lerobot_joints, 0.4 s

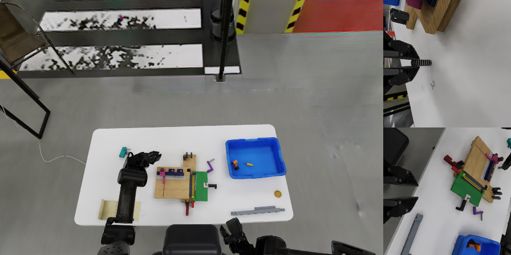R joints -77 -91 139 -157 -65 12 -50, 186 -163 131, 52 26 -82, 44 -90 0, 22. L joints -27 13 -4 -75 161 -35 51, 597 205 41, 54 -46 -71, 66 75 0, 13. Camera 55 -30 1339, 49 2 -87, 1 -100 -2
{"right_j1.pos": -77.2, "right_j2.pos": -91.2, "right_j3.pos": 139.1, "right_j4.pos": -157.3, "right_j5.pos": -65.2, "right_j6.pos": 11.5, "right_j7.pos": -50.4, "right_grip.pos": 21, "left_j1.pos": -27.2, "left_j2.pos": 12.9, "left_j3.pos": -4.3, "left_j4.pos": -75.1, "left_j5.pos": 161.3, "left_j6.pos": -34.9, "left_j7.pos": 50.6, "left_grip.pos": 13}

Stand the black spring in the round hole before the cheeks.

{"right_j1.pos": -77.2, "right_j2.pos": -91.4, "right_j3.pos": 139.0, "right_j4.pos": -157.3, "right_j5.pos": -65.2, "right_j6.pos": 11.7, "right_j7.pos": -50.4, "right_grip.pos": 21, "left_j1.pos": -27.4, "left_j2.pos": 13.6, "left_j3.pos": -5.3, "left_j4.pos": -80.6, "left_j5.pos": 159.5, "left_j6.pos": -39.5, "left_j7.pos": 51.9, "left_grip.pos": 0}
